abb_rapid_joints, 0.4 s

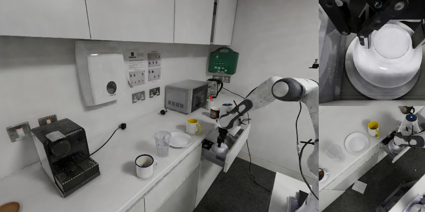R joints -44 36 12 -111 -13 146 -22, 526 -332 -113, 0 -2 -100, -1 -100 2, 70. Camera 228 773 601, 61 -71 -35, -76 -65 0
MoveAbsJ [-43.7,35.5,11.8,-111.3,-13.1,146.2,-21.9], vmax, fine, tool0;
g_MoveTo 69.5;

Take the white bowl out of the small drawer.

MoveAbsJ [-44.7,32.3,13.3,-112.1,-11.1,143.1,-22.8], vmax, fine, tool0;
g_MoveTo 30.1;
